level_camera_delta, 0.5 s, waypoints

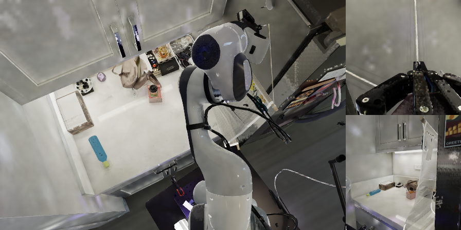R 256 673 520, 55 56 61, -40 -47 79, 3. Camera 1379, 0 94 34, 100 0 0

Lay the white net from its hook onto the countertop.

R501500503500500500497
